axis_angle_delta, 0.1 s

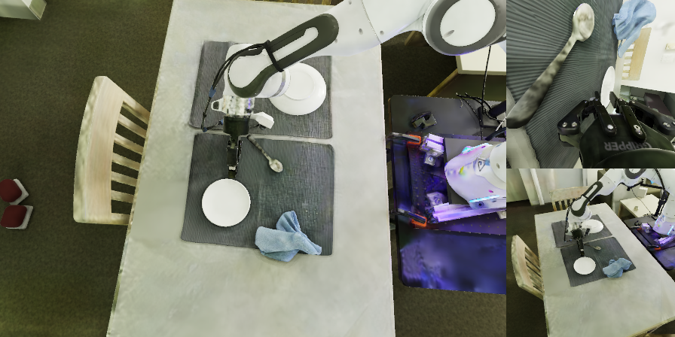R 683 32 31, 2 85 -52, 3 52 85, 30. Camera 607 247 838, 2 -27 -96, -100 -8 0

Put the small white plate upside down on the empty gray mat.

position: 0.8 0.3 -0.7; rotation: 0.90 -0.29 -0.33 1.5; gripper: 3.0
